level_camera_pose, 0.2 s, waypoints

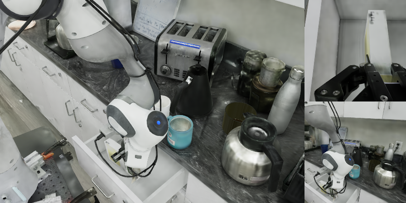R -113 805 648, -38 84 38, 71 1 71, 21. Camera 925, 0 65 76, 100 0 0
R472701412462584538571501571021

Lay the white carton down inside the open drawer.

R473705413462583540573500569020
